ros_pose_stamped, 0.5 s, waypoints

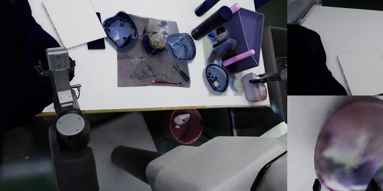R 141 -682 72, 18 1 -98, -5 100 0, 69. L 467 215 185, 82 -12 -56, -14 -99 0, 70. Camera 261 277 849, 2 -40 -92, -38 -85 36
right_pose: {position: {x: 0.1408, y: -0.6820, z: 0.0718}, orientation: {x: -0.026, y: 0.996, z: 0.003, w: 0.091}}
right_gripper: {position: 0.0693}
left_pose: {position: {x: 0.4671, y: 0.2151, z: 0.1847}, orientation: {x: 0.882, y: -0.063, z: 0.466, w: 0.035}}
left_gripper: {position: 0.0704}

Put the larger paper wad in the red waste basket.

right_pose: {position: {x: 0.1453, y: -0.6807, z: 0.0434}, orientation: {x: -0.026, y: 0.995, z: 0.004, w: 0.092}}
right_gripper: {position: 0.0702}
